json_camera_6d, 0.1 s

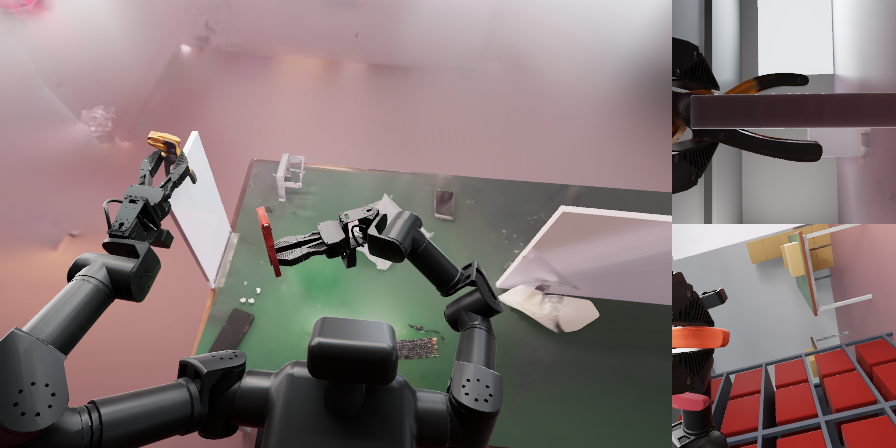R -149 76 940, -94 26 -21, 33 63 -71, 19. L -393 -164 927, 13 -81 57, -99 -14 3, 45. Camera 1222, 3 -57 -82
{"right": {"position": [-0.149, 0.076, 0.940], "rotation": [0.057, 0.733, 0.678, 0.329, 0.627, -0.706], "gripper": 0.019}, "left": {"position": [-0.393, -0.164, 0.927], "rotation": [-0.052, 0.564, 0.824, -0.990, -0.137, 0.032], "gripper": 0.045}}

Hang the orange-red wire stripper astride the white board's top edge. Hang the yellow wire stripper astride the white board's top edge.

{"right": {"position": [-0.148, 0.076, 0.940], "rotation": [0.057, 0.734, 0.677, 0.329, 0.627, -0.707], "gripper": 0.000}, "left": {"position": [-0.394, -0.161, 0.930], "rotation": [-0.051, 0.564, 0.824, -0.990, -0.136, 0.032], "gripper": 0.000}}
